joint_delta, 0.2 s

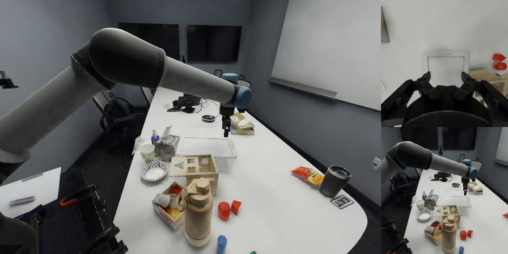R joints -193 -33 53 -111 -91 37, 839 -57 212, 2 -2 -100, -77 -64 0, 85. Camera 215 -412 592, 63 63 -45, 71 -71 0

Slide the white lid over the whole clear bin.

R528418602485504524501
